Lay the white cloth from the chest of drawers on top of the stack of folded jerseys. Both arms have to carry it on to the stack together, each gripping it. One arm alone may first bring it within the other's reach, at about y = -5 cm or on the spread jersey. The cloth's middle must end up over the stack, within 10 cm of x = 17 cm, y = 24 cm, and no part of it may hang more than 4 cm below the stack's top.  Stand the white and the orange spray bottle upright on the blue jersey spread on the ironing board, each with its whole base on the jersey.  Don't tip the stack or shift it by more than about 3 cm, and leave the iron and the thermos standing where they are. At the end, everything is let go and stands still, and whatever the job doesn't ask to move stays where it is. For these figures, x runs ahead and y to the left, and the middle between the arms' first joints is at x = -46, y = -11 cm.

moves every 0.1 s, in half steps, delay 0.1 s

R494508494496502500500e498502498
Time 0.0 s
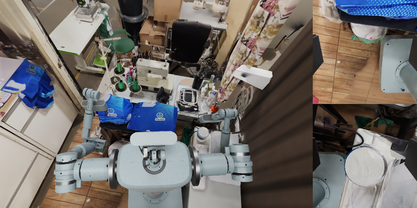C560 R596805393498596527600501505088e614794315 L395800405501600502600499503088e389781341

R478534472488504495500e493504491
R462562447479508490500e485508481
R447582422471510486500e478512474
R443594402467512480500e474512468
R444594386468514472500e472512464
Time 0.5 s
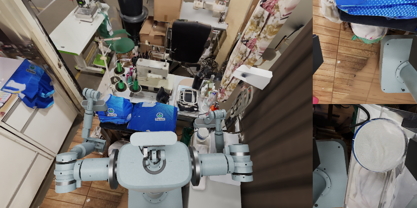C560 R585824376513599505599487495088e610796310 L395800405501600502600499503088e389781341

R448586380472512466500e473512462
R458572381478510464500e475510462
R468558389486508465500e479508462
R479542406492504469500e482506469
R485526429496502476500e488504477
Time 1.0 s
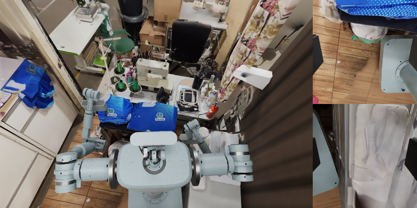C560 R577840350540591489591459490088e605798303 L395800405501600502600499503088e389781341

R493514457499500486500e493502487
R497504484e498500494
R498500494
hold
hold
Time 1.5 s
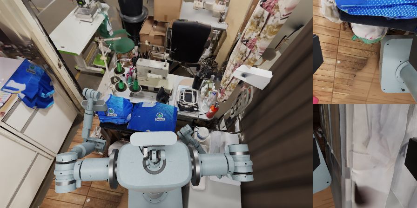C560 R576842345545588489588454491088e603799301 L395800405501600502600499503088e389781341

hold
R506508502494504500500
R512520507490506499500
R512518505490506497500
R510518505490506497500
R509522509488506499500
R514522507488506499500
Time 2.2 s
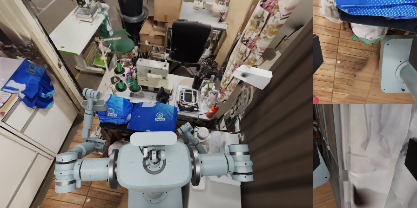C560 R579847346546586477587451490088e602799303 L395800405501600502600499503088e389781341

R513522509488506499500
R508514505492504499500
R508514505492504499500
R510520507488506499500
R511522509488508499500
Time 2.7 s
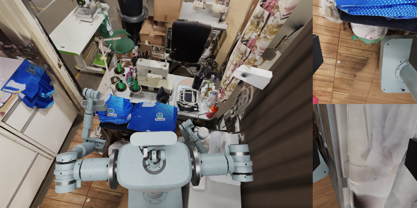C560 R582853348545582465586449491088e601798307 L395800405501600502600499503088e389781341

R511522509488508499500
R508514505492504499500
R508514507492504499500
R512520507488506499500
R510518507490506499500
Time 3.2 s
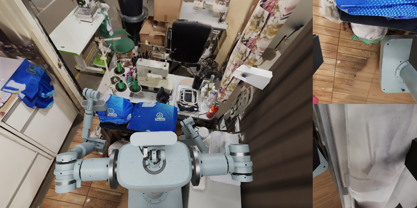C560 R585858349543578455585448491088e600798311 L395800405501600502600499503088e389781341

R504512504
R500510500
R500512498
R500512500
R500510500
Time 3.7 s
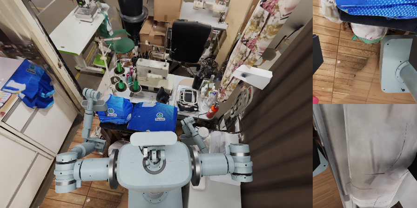C560 R585860350543578454584447490088e598797314 L395800405501600502600499503088e389781341

R500510500
R492508501499498490500
R486506503497498482500
R484504503497498480490
R484500505497498480489
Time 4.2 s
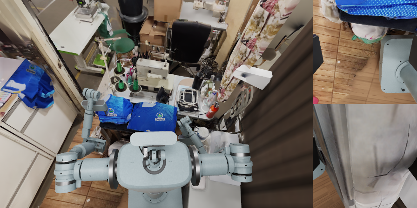C560 R584862351553570453576436490083e592796318 L395800405501600502600499503088e389781341

R484498505495498482486
R484498505497498482488
R486498503497498482484
R486498503497498482487
R490498503499498488494
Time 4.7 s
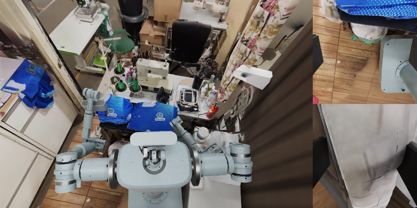C560 R580861352565559452564424492063e584795323 L395800405501600502600499503088e389781341

R490494503498500496484
R492490501498500500484
R490488503500498502479
R490488503500498500483
R492486501500500500479
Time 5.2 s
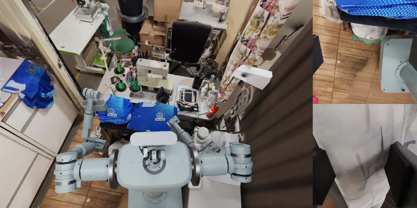C560 R578859352565558452563423493037e581794325 L395800405501600502600499503088e389781341

R492486501500500502483
R496492502500500500472
R498498500500500500474
R498500500500500500477
R500500500500500500477
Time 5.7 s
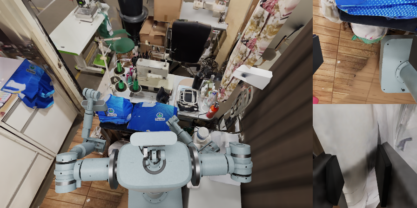C560 R577857352565558452563423493024e581794325 L395800405501600502600499503088e389781341

R500500500500500500477
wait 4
R498488502502498502490
R496478504506498504490
R496474504506498506479
R496474502506498504480
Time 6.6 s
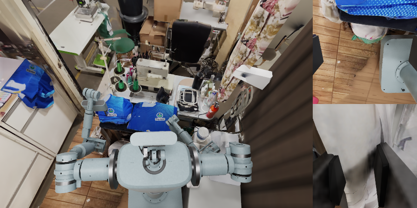C560 R575853353563563455567426491022e582794324 L395800405501600502600499503088e389781341

R498476504506498504480
R496476504506498504490
R496474504506498504490
R496472504506498504490
R496472504506498504490
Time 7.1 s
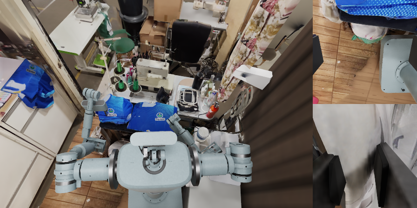C560 R575847354562567459569429488022e584795323 L395800405501600502600499503088e389781341

R496474504506498504490
R496474504506498504490
R496474504506498504490
R496478504506498504490
R494478506506500504490
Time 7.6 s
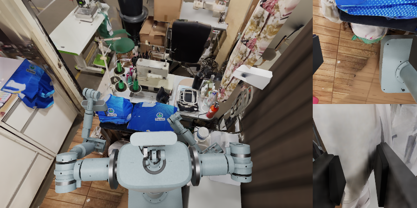C560 R573840355560572464572433486021e586795322 L395800405501600502600499503088e389781341

R496486504e494500498 Le500500500
R498496502e487502489 Le500500500
R494490504502500502490
R494490502e490500493 Le500500500
R494484504504500504490
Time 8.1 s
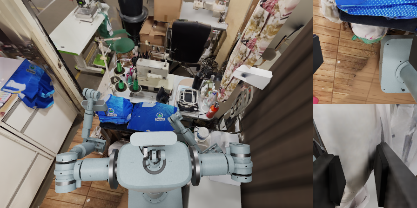C560 R573837356558574465574434484021e585795321 L395800405501600502600499503088e389781341

R492478505506502504490
R494486506e492500497 Le500500500
R494486506504502502490
R494490504e488500493 Le500500500
R494486506504500504490
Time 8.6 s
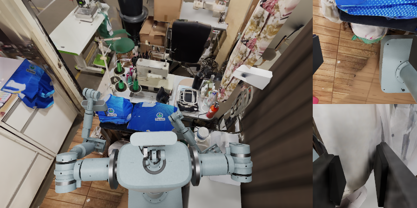C560 R571833358556576467575437480021e583795321 L395800405501600502600499503088e389781341

R492478505506500506490
R496486504e492500495 Le500500500
R493488508504504502490
R485482511506506504490
R489488507506504504490e486498499 Le500500500
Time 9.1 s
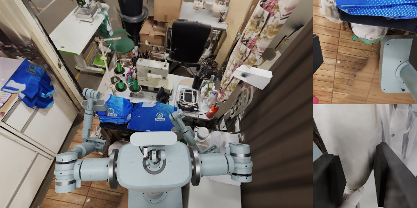C560 R569829359552580469577440476021e580795320 L395800405501600502600499503088e389781341

R491488507506504504490
R487482511506506504490
R491488507504504502490e486496501 Le500500500
R491488507504504504490
R487482511506506506490
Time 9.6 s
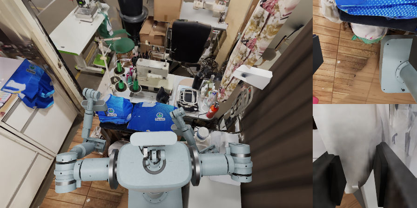C560 R567826362548583471577444470021e577794321 L395800405501600502600499503088e389781341

R491488507506504502490
R496496502e490500495 Le500500500
R494492506502504502490
R485484511506506506490
R489488509504504504490e486496501 Le500500500
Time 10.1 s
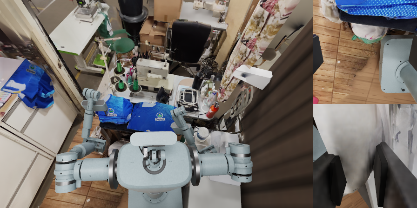C560 R564823364544585472578448464021e574793321 L395800405501600502600499503088e389781341

R491488509504504504490
R487484511506506504490
R491490509504504502490e486496501 Le500500500
R489488509506504504490
R485484511508506507490
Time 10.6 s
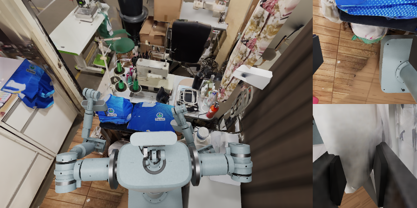C560 R562820367540588474578452460021e571792322 L395800405501600502600499503088e389781341

R489488509504504504490
R496494504e492498501 Le500500500
R491490507504504502490
R485484513508508505490
R483482515508508507490
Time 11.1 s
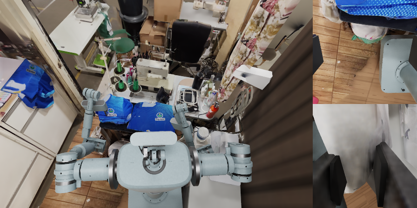C560 R559816369535590476577457453021e567791323 L395800405501600502600499503088e389781341

R489490507504504504490e488496503 Le500500500
R489490509504504502490
R487484513506506504490
R485482515508506507490
R489488509506504504490
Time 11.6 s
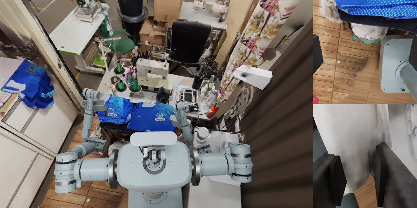C560 R556813372531593479577462448021e564789325 L395800405501600502600499503088e389781341

R487488511504506504490
R485486515506508504490
R483484517508508505490
R481484515508506507490
R481482517508506507490
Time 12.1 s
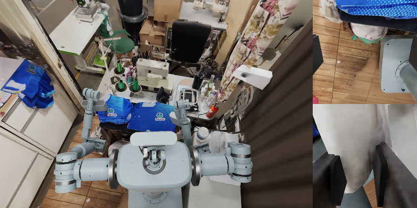C560 R552810376526595482575469441020e561787327 L395800405501600502600499503088e389781341

R483482517508508505490
R489490509504504502490
R489492509502506504490
R485488513502512504490
R489490509502508502490e482490505 Le500500500
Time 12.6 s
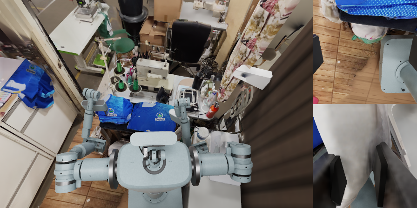C560 R549806380521597485571474434020e557785328 L395800405501600502600499503088e389781341

R487492509502506502490
R490494505e488492503 Le500500500
R487490509502508502490
R485488515502512504490
R487490511502508504490
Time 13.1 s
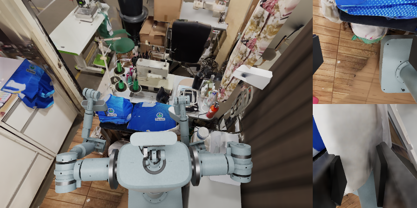C560 R545804383517597485566477429020e553782330 L395800405501600502600499503088e389781341

R485490511502508502490
R481488515502512502490
R481486519504512504490e499490520
R481488519504512504490e501490520
R483488519504512504490
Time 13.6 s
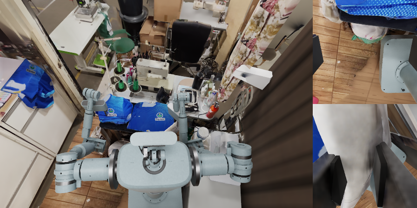C560 R541801387513598486558481421020e550779333 L395800405501600502600499503088e389781341

R485490511502508502490
R485490511502508502490
R481490515502512504490
R481488517502512504490e501490518
R479488517504512504490e501490518
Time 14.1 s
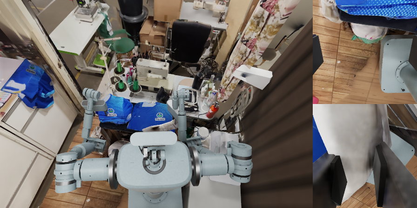C560 R536798391508599487551485415020e547776336 L395800405501600502600499503088e389781341

R483488519504512504490
R485492513502508502490
R485490513502508502490
R483488515502512504490e518498525
R481488517504512504490e526498530
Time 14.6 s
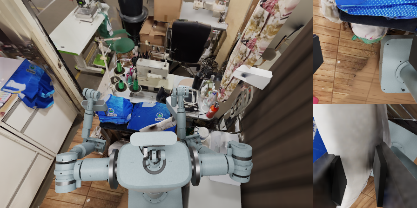C560 R531796395503599489542488410020e547773340 L395800405501600502600499503088e389781341

R486490521504512502490
R481488519502512504490
R485490511502508502490e515496519
R485492511502508502490e522500524
R487492519504512502490
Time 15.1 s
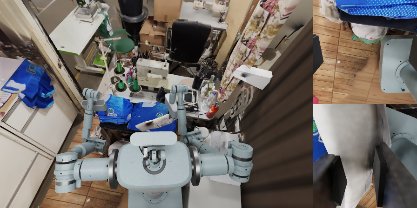C560 R527793399500600491533491406020e550772345 L395800405501600502600499503088e389781341

R481488519504512504490
R479488517502512504490e509492519
R481488517502512504490e516494523
R491492513504508502490
R487492511502508502490
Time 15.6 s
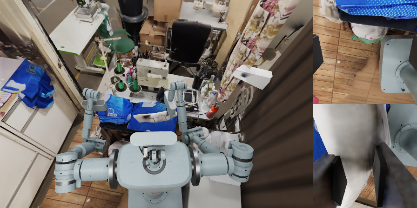C560 R522791404496600493523495403020e551770349 L395800405501600502600499503088e389781341

R485492513502510502490e513494519
R485490513502508502490e521496522
R493492514502508500490
R491492511502508502490
R489494507502506502490
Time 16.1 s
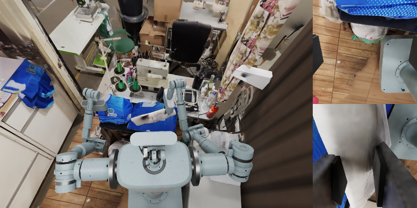C560 R519789407493600495516497401020e553768352 L395800405501600502600499503088e389781341

R489496507502504502490e521498518
R491496507502504502490e527498522
R499496510502506500490
R496496504
R496496502
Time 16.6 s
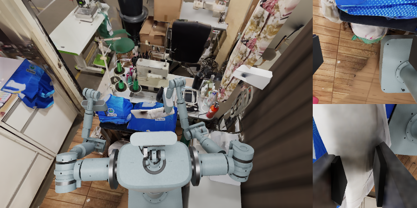C560 R517788408492600497511498401020e556768355 L395800405501600502600499503088e389781341

R496496504500502500490e521498518
R494496506500504502490e525498520
R499498508
R498498504502504500490
R498498502
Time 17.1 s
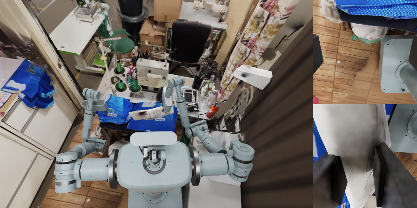C560 R516787409491600498509498400020e558767357 L395800405501600502600499503088e389781341

R496498502e517498513
R496498502500502500490e521496516
R502498506
R498498504500502500490
R498498502
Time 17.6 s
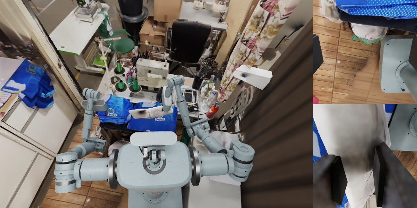C560 R515786410490600498507499400019e560766359 L395800405501600502600499503088e389781341

R496498502500502502490
R496498502e515498509
R498498502502502500490e519498513
R502498504
R498498502500502500490
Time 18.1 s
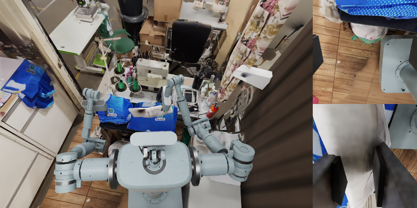C560 R514786411489599499505500400019e561766360 L395800405501600502600499503088e389781341

hold
hold
hold
hold
hold
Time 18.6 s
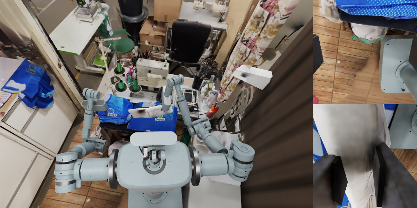C560 R514786411489599499505500400019e562766360 L395800405501600502600499503088e389781341

hold
hold
hold
hold
L506500502500504500500e502500502
L523496510502518498500e504496506
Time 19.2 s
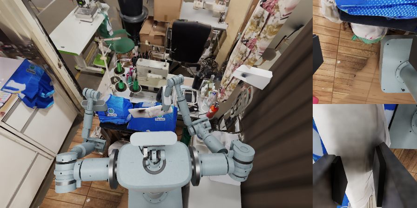C560 R514786411489599499504500400019e562766360 L395800405501600502600499502088e389781342

L547492517502536496500e507492515
L569490523504550496500e513488521
L586486526506562494500e516486525
L601484523506570494500e518482529
L611480520506576494500e520480531
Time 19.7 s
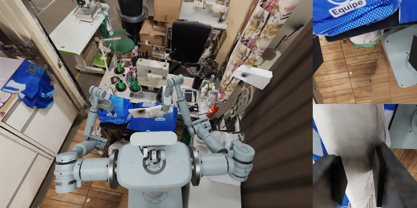C560 R514786411489599499504500400019e562766360 L414798411507600504588496453088e392778347

L615480512508580495500e522478534
L614480506508580495500e522478532
L606482498506576496500e522478530
L599482493506572496500e522478528
L587486490506564496500e518480523
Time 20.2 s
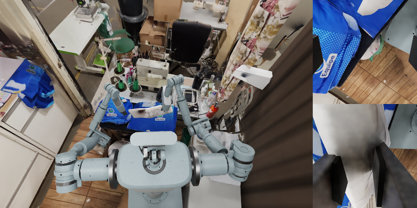C560 R514786411489599499504500400019e562766360 L443793412515599502533497406088e397773354

L571488489506552496500e515484519
L551492488504538498500e511488513
L529494492502522500500e507492509
L510498497502508500500e502498502
hold
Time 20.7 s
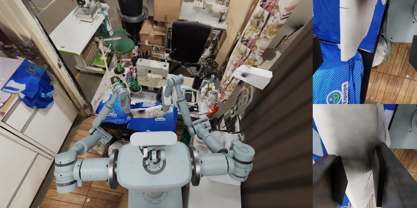C560 R514786411489599499504500400019e562766360 L455791410517599501504500400088e400770358

hold
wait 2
L504504506502504504500
L505508510502508506500
L507512513503510510500
L509516517507512515500
